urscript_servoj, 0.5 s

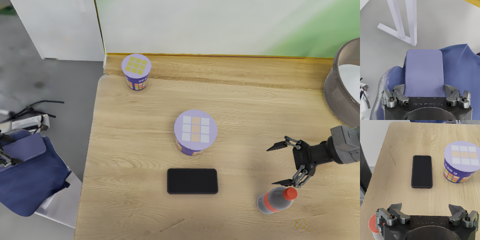R joints -132 -2 87 98 36 0 -70, 359 -335 164, 2 57 -82, 100 -4 0, 92. L joints 27 -33 9 -64 -3 17 69, 488 429 -35, 14 -32 -94, -89 -46 2, 80. Camera 154 7 907, 43 -12 -90, -6 -99 10
servoj([-2.3016, -0.0374, 1.5204, 1.7018, 0.6251, 0.0076, -1.2195]) # right
rq_move(27) # right
servoj([0.4744, -0.5701, 0.1545, -1.1171, -0.0499, 0.2977, 1.1995]) # left
rq_move(58) # left

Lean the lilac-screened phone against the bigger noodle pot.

rq_move(25) # right
servoj([0.4670, -0.5500, 0.1432, -1.1512, -0.0608, 0.3144, 1.2118]) # left
rq_move(88) # left
